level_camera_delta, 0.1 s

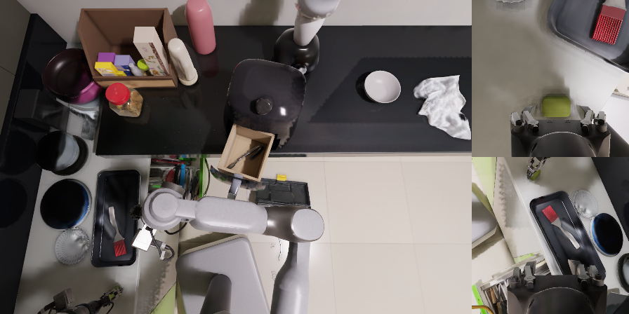R -312 780 -37, -49 86 -11, -82 -42 39, 58. L -479 966 -330, 1 100 -1, 86 0 52, 75. Camera 863, 0 98 22, 100 0 0

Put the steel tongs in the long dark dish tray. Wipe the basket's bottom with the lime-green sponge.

R548461528494520493501 L500500501500500500501
